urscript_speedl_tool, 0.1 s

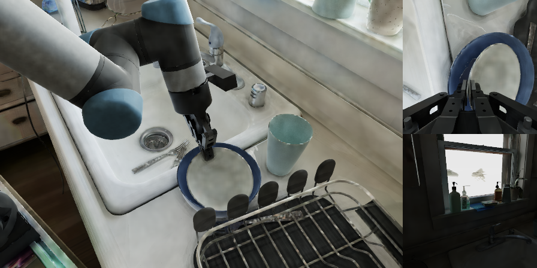R 11 478 398, 24 93 -26, 38 -34 -86, 4. Camera 557, 0 73 68, 100 0 0

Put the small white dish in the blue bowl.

speedl(in_tool([0.000, 0.000, 0.000, 0.04, 0.01, 0.01]), a=5)
rq_move(212)
